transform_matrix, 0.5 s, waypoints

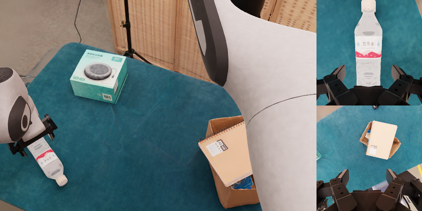R 525 -43 523, 0 0 -100, -43 -90 0, 70. L 325 445 87, 0 0 -100, -90 43 0, 85. Camera -1 -119 1001, 55 25 -80, 42 -91 0
right matrix: 0.903 -0.430 -0.004 0.525 -0.430 -0.903 0.004 -0.043 -0.005 -0.002 -1.000 0.523; gripper: 0.070
left matrix: -0.435 -0.901 0.001 0.325 -0.901 0.435 -0.003 0.445 0.003 -0.002 -1.000 0.087; gripper: 0.085

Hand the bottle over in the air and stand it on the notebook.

left matrix: -0.434 -0.901 -0.001 0.325 -0.901 0.434 -0.006 0.443 0.006 -0.002 -1.000 0.046
